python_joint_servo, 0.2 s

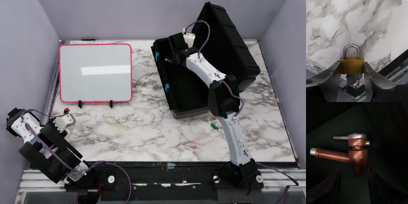R joints 24 143 127 -34 26 32, 576 -98 65, 70 -15 -70, -26 -96 -5, 40. L joints 50 80 48 -60 22 102, 155 454 57, 26 -25 -93, -77 -64 -4, 35. Camera -157 43 956, 48 0 -88, 0 -100 0
right.servo_j([0.425, 2.492, 2.217, -0.597, 0.446, 0.552])
right.gripper.move(0.040)
left.servo_j([0.875, 1.398, 0.846, -1.054, 0.385, 1.783])
left.gripper.move(0.035)

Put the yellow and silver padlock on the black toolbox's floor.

right.servo_j([0.428, 2.511, 2.236, -0.626, 0.444, 0.545])
right.gripper.move(0.046)
left.servo_j([0.830, 1.338, 0.941, -1.237, 0.392, 1.722])
left.gripper.move(0.000)
